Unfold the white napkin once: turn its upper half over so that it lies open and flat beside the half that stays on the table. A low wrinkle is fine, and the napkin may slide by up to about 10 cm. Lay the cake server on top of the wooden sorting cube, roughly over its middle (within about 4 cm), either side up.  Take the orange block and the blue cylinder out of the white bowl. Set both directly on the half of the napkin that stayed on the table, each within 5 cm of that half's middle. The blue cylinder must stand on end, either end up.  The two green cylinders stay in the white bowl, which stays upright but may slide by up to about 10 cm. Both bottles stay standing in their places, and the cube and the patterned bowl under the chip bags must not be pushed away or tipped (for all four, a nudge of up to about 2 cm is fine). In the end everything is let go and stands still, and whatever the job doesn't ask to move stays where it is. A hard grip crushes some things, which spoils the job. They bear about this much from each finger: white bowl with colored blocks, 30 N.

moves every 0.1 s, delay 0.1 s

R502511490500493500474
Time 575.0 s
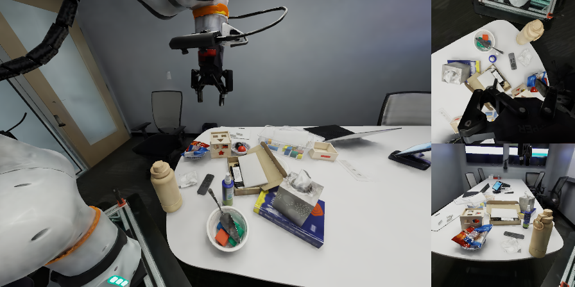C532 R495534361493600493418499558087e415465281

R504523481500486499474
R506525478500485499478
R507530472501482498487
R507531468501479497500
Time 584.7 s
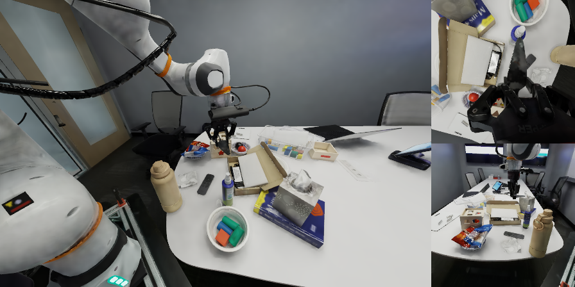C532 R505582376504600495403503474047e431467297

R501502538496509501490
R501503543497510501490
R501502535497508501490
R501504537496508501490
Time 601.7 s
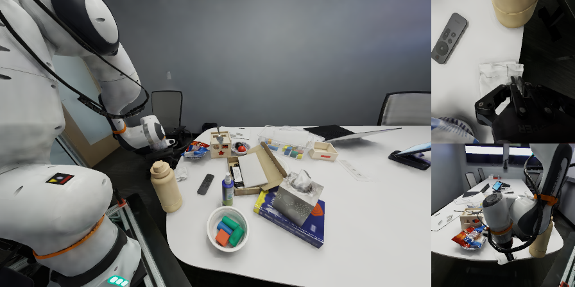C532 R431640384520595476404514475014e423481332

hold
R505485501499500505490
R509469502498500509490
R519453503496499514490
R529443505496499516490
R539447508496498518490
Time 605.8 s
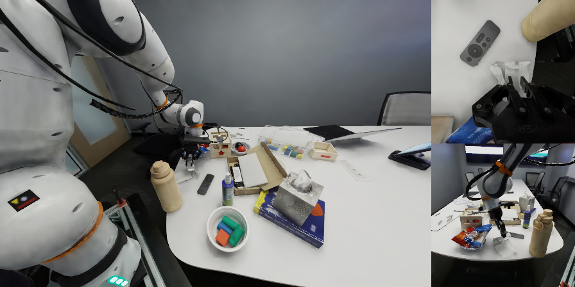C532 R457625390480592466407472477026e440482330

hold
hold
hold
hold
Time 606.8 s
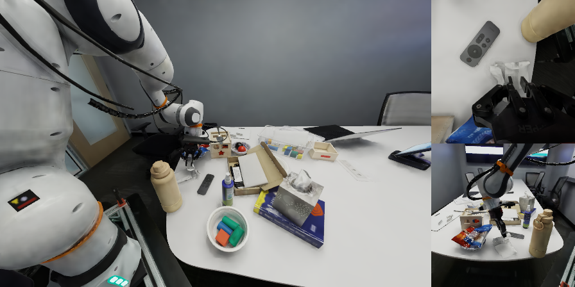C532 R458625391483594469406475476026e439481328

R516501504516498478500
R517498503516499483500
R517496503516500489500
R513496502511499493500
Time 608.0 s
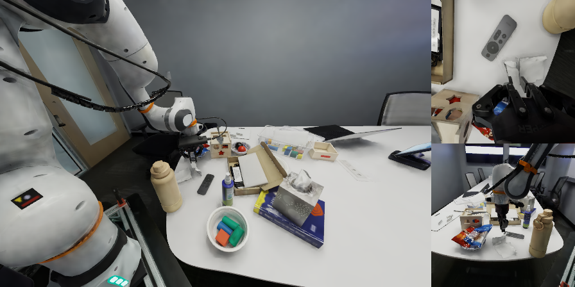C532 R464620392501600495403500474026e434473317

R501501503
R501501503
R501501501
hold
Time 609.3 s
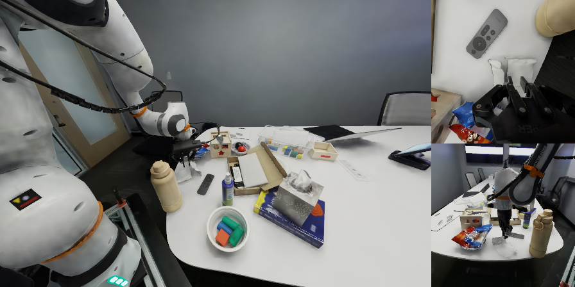C532 R454625388498600494407496465026e433474318

R506527503503500503500
R519522508505500503500
R528516510507501503500
R533514512508501504500
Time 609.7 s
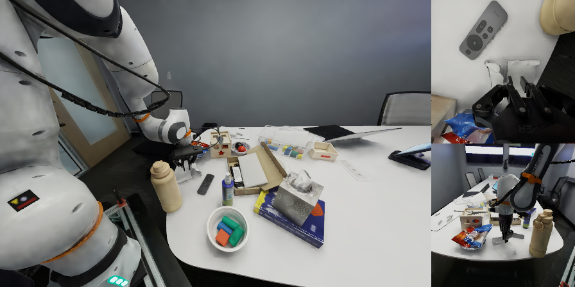C532 R455631388496600498407495465026e436476321

R534513513509500504500
R533514514509500503500
R532516514509500502500
R529515515508500502500
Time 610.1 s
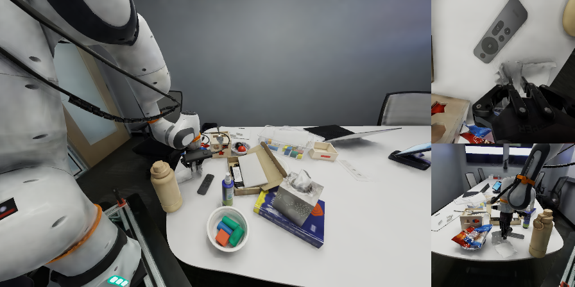C532 R465634390493600507406496465026e443478322

R527513515508500503500
R525510517505499503500
R525508517503499502500
R518498515
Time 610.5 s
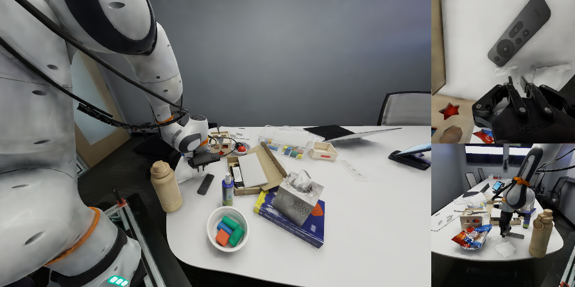C532 R475636392492599515406498465026e451481322

R509489511
R502472504498499501500
R497457498495499501500
R497461496495499500500
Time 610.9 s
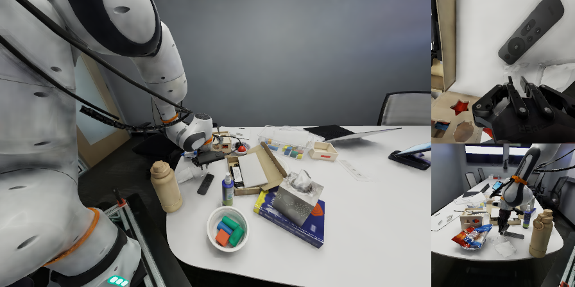C532 R478634394492598516406498465026e452481321

R497469496496500500500
R495483496496501500500
R493494495496501501500
R493499495496501501500
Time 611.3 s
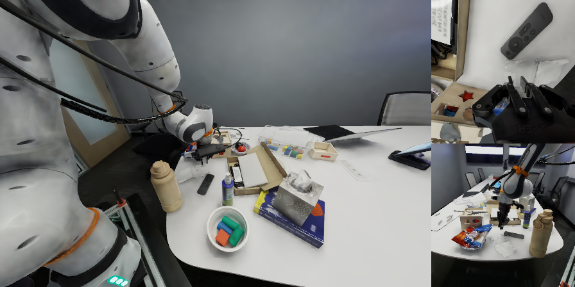C532 R479626394493599515407498463026e447477317

R494499496497502501500
R496498497
R499497498
R501497498
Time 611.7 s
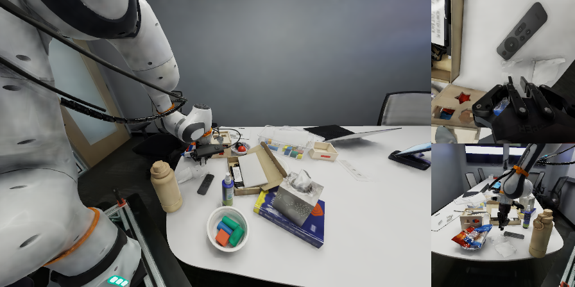C532 R477626394491599513406496465026e446477317

R502498498
R502499499
hold
hold
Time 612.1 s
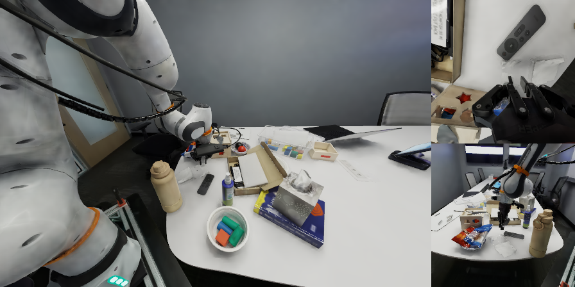C532 R477625393492599512406497465026e445476317

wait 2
R494485483496506500500
R488470465492512501500
R489464453490514500525
R492463448490514499525
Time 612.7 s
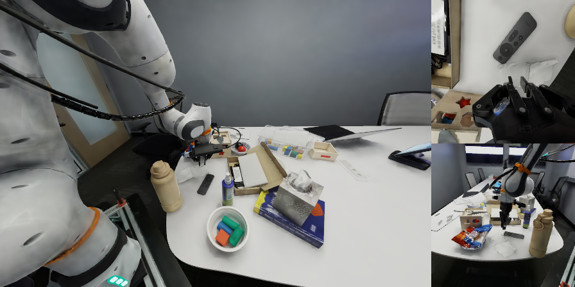C532 R476623388491599507404493471027e442474314

R496467447491513499522
R497477458494510499513
R500482459494510500500
R502485458493511500500
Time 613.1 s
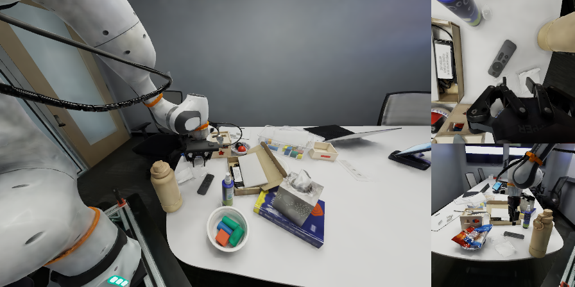C532 R474614375492600499402492484051e432468304

R504486454492512500500
R505488462494510500500
R506489461494510500500
R507490459494510500500
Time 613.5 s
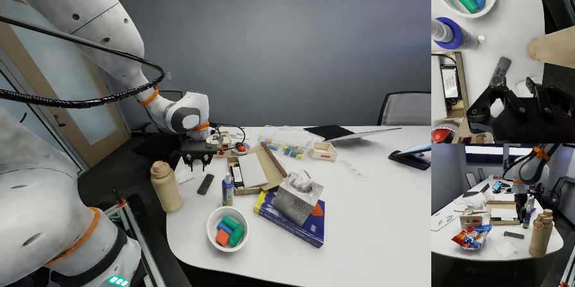C532 R475610362490599493401490496051e427466298

R509490454493512500500
R508491462495510500500
R509492461494510499500
R510494460494510499500
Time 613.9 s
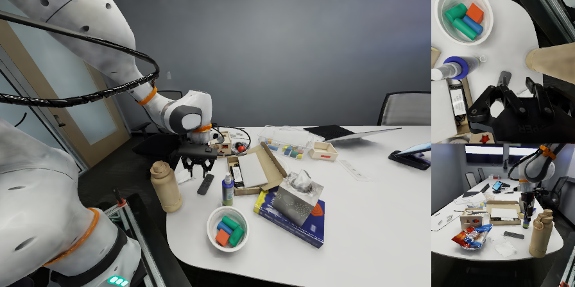C532 R476608350488598487401489508051e424465293

R511495455493511500500
R510496463494509500500
R512497462494510500500
R513499461494511500500
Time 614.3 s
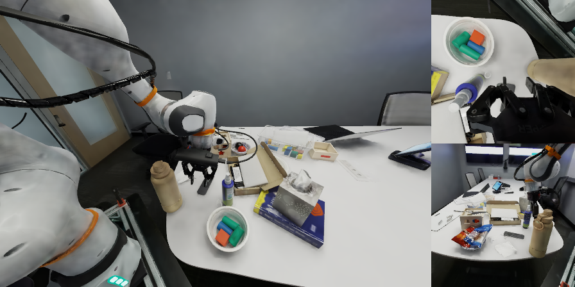C532 R479607336486597480402490520051e421465289

R515500457493512500500
R513500464494509500500
R515503464494510500500
R517506464494510500500
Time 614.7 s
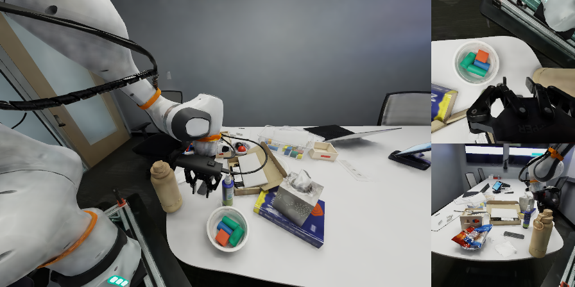C532 R482607324484595475405492531051e421465288

R519509460493512501500
R517510467494510501500
R519516470493510502500
R523522472493510502500
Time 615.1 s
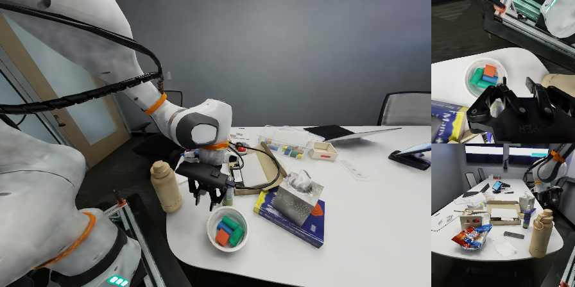C532 R486609313481594471409495541051e424465288

R527525472492511502500
R526524478494510502500
R526527486495509502500
R525528493496508501500
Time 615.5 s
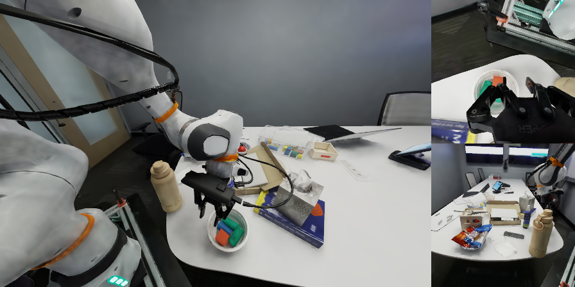C532 R490613304477591466413497550051e431466290

R524528498496506501500
R523527500497505500500
R521525501498504500500
R519522502499504500500
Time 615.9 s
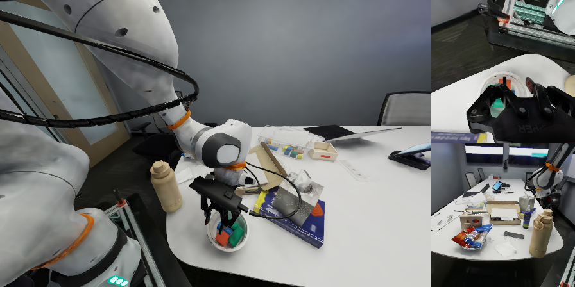C532 R494619302474589463417499556051e441468294

R518519502499503500500
R517518502500503500500
R516517502500503500500
R516517501
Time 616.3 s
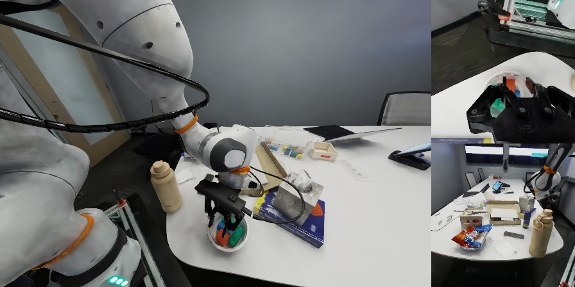C532 R496621301472588462419500558051e446470296

R514516502500502500500
R513514503
R511512504
R510510504
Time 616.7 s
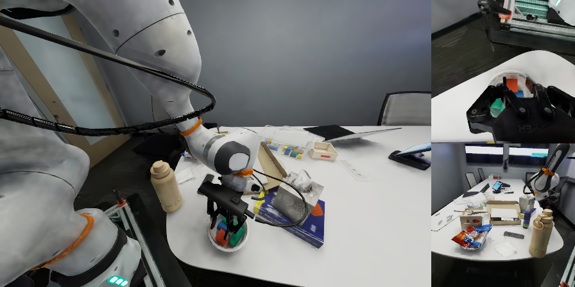C532 R497623301471588461420500560051e449471297

R509509504
R508508504
R507508503
R505506502
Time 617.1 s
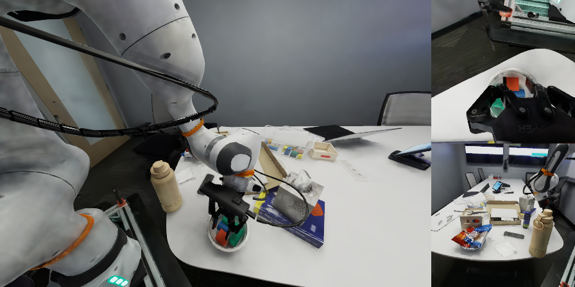C532 R499624301471588462420500560051e450472297

R503504502
R501501502
hold
R499498501
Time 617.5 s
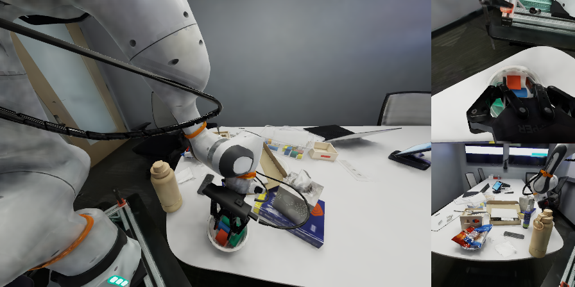C532 R500626302471588462420500560051e452473298

R499498500
R499498499
R499498499
R499498499
R499498499
R499498499
R499498499
R497507498500501500500
R496514497
R495520496500502500500
R495523495
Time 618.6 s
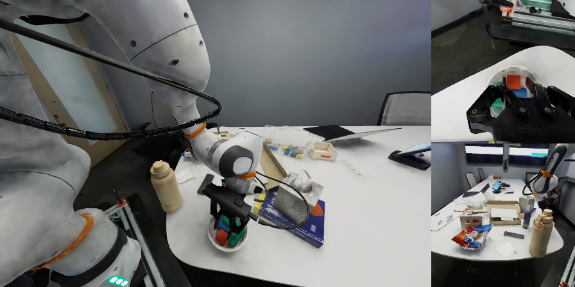C532 R500627301471588463420500561051e453473298

R497524496
R498522497
R500520498
R500518499
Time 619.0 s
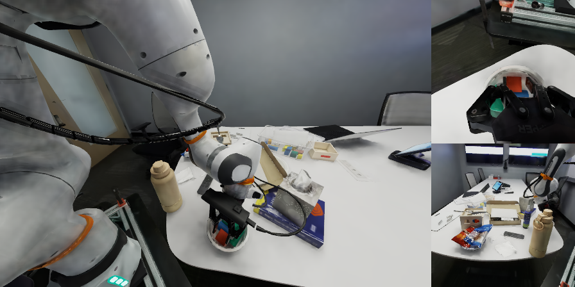C532 R499631301471588463420499560051e456475298

R501517499499503499500
R502516499499503499500
R502514498498503499500
R502511498498502499500
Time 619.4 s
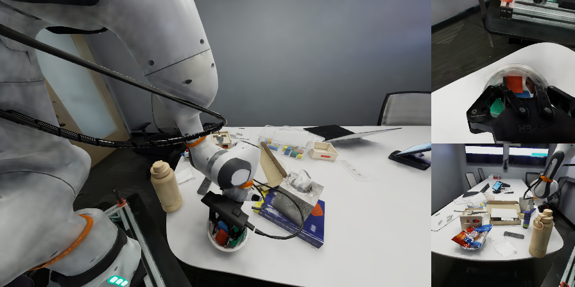C532 R498634301471589464420498561051e458476299

R502509498498502499500
R502508499
R502507499498502499500
R502507499498502499500
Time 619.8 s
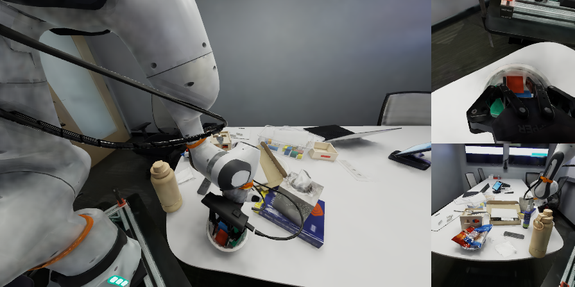C532 R498635301471589464420499561051e459477299

R502507499
R501506500
R501503501
hold
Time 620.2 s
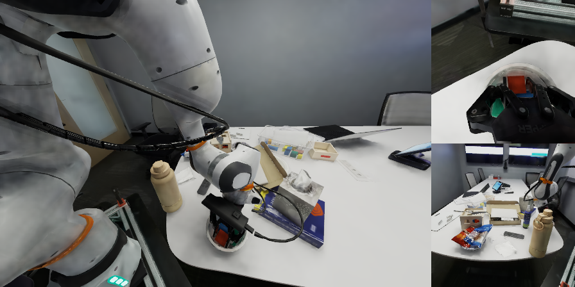C532 R499637300471588463422500562051e460478300

hold
hold
R500498500
hold
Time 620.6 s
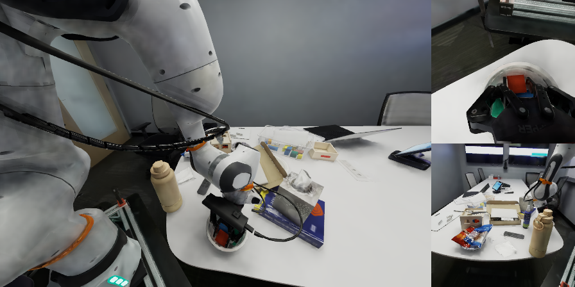C532 R499637300471588463421500562051e461478301

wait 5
R500498500500500500460
R500498500500500500460
R500498500500500500460
R499498500500500500460
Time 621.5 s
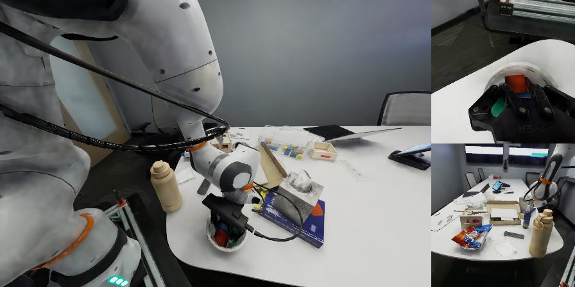C532 R499637300471588463421500562041e461478301

R499499499500500500460
R499499499500500500460
hold
R498499499
R498499499
R498500499
R500476501
R501452503
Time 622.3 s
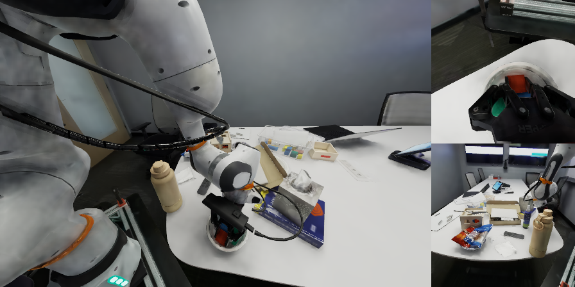C532 R499636300471588463421501562041e458477300

R497431508500494501490
R492418514500488501490
R479423531501481501490
R467433544501477502490
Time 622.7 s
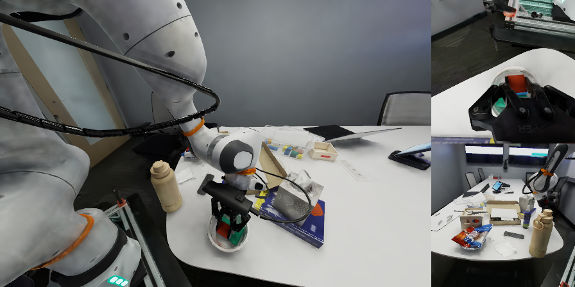C532 R501617303475587458417503555041e446471296

R463453550501477502490
R463469549500479503490
R467481546500481504490
R475490534501487505490
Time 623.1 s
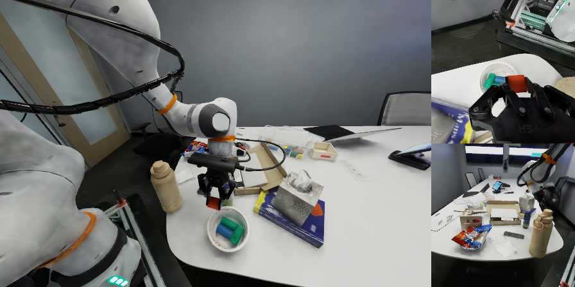C532 R492604317488587451406506534041e431466294

R477494534501488505490
R478496537501487505490
R476496543500485505490
R478496539500488505490
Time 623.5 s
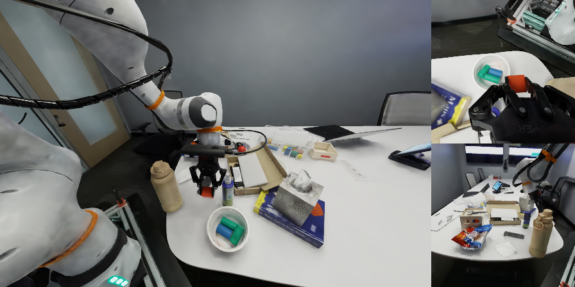C532 R487603326494586450402506521041e427466295

R478497542500488505490
R478499544500487505490
R477502548499486505490
R479503541499488506490
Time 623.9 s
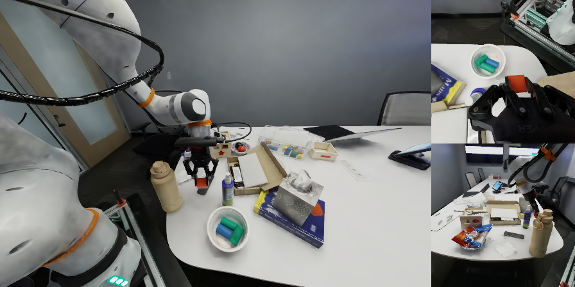C532 R481601336502586449400507507041e426466297

R479507543498488506490
R480509544498487506490
R478511548497485505490
R482510541497487505490
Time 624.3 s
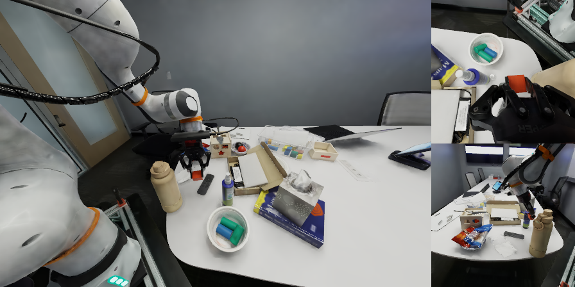C532 R476602346507586449400506496041e427467300

R482513542497486504490
R483515543496486504490
R481517547496485503490
R484516540496488503490
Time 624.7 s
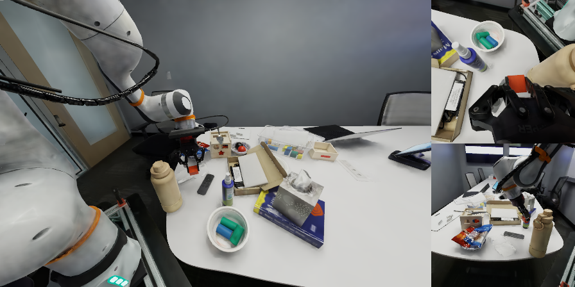C532 R471604356514585449402505481041e429468306

R482519540497488503490
R482522541497487503490
R479525544497486503490
R481523539497488502490
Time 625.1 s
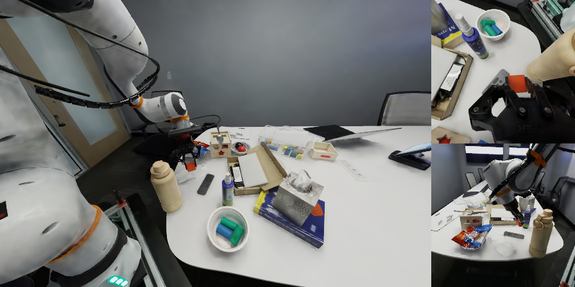C532 R466608367521584450406503465041e433472314

R480527538497489502490
R480532538497488502490
R478536539497487502490
R481532533497490502490
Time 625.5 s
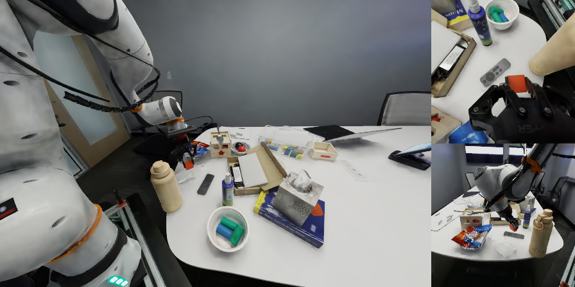C532 R462613375527583452411503454041e435475320

R480537530498494502490
R482539526498498503490
R483540523
R485538521499500502490
